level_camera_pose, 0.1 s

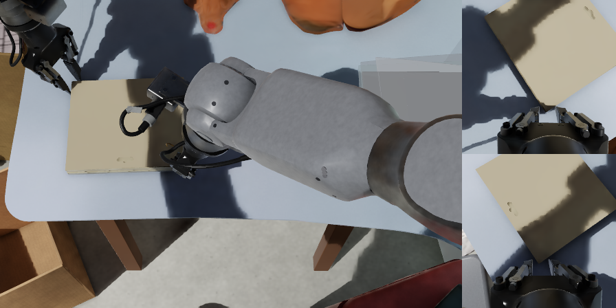R -74 920 398, -23 97 13, 51 0 86, 26. L -271 921 548, 19 97 -11, -51 0 -86, 25. Camera 934, 0 91 41, 100 0 0
R482730350477597513551500586026 L432730387519597489449500414025

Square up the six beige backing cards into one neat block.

R483728349476596513551501586062 L430728388519597489449500414056
